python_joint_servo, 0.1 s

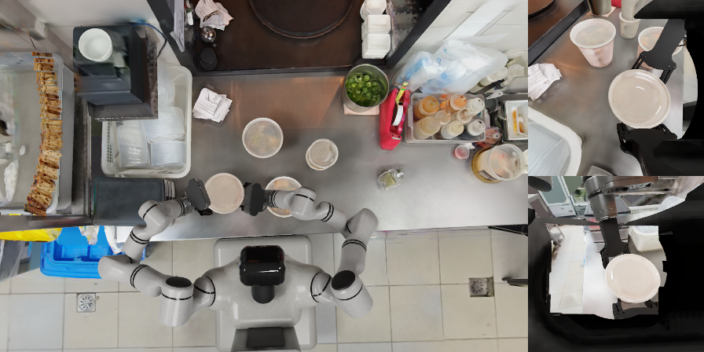R joints 40 110 -113 -107 -126 -82 164, 275 59 52, 10 57 -81, 99 -17 0, 62. L joints -16 -84 93 119 109 96 -151, 265 185 49, 14 -36 -92, -94 -35 0, 62. Camera 201 -3 1537, 10 -1 -100, -4 -100 1
right.servo_j([0.704, 1.924, -1.970, -1.873, -2.198, -1.428, 2.867])
right.gripper.move(0.062)
left.servo_j([-0.283, -1.473, 1.619, 2.073, 1.902, 1.674, -2.636])
left.gripper.move(0.062)

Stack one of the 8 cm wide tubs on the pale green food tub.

right.servo_j([0.704, 1.927, -1.966, -1.874, -2.197, -1.423, 2.867])
left.servo_j([-0.285, -1.474, 1.615, 2.071, 1.892, 1.674, -2.634])
